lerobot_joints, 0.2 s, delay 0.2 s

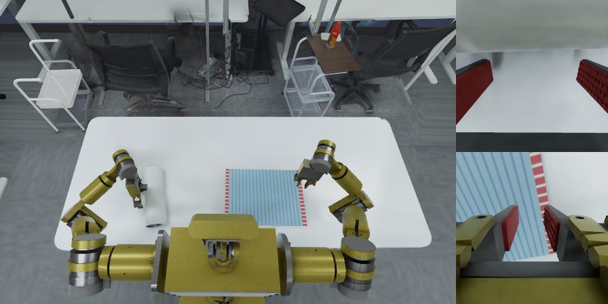R joints -49 67 -132 121 56 -128 -99, 395 -369 134, 0 0 -100, -24 -97 0, 29. L joints -116 -59 131 -117 -52 118 23, 346 414 22, -17 0 -99, -97 -19 16, 83. Camera -111 -1 1320, 49 -1 -87, 1 -100 2
{"right_j1.pos": -48.9, "right_j2.pos": 67.2, "right_j3.pos": -131.6, "right_j4.pos": 121.1, "right_j5.pos": 56.4, "right_j6.pos": -128.2, "right_j7.pos": -99.4, "right_grip.pos": 35, "left_j1.pos": -115.6, "left_j2.pos": -59.2, "left_j3.pos": 131.0, "left_j4.pos": -117.4, "left_j5.pos": -51.7, "left_j6.pos": 117.6, "left_j7.pos": 22.9, "left_grip.pos": 100}

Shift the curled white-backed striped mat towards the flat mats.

{"right_j1.pos": -48.8, "right_j2.pos": 67.1, "right_j3.pos": -131.7, "right_j4.pos": 121.1, "right_j5.pos": 56.5, "right_j6.pos": -128.0, "right_j7.pos": -99.4, "right_grip.pos": 38, "left_j1.pos": -116.8, "left_j2.pos": -61.5, "left_j3.pos": 135.0, "left_j4.pos": -117.1, "left_j5.pos": -49.1, "left_j6.pos": 116.4, "left_j7.pos": 26.4, "left_grip.pos": 100}
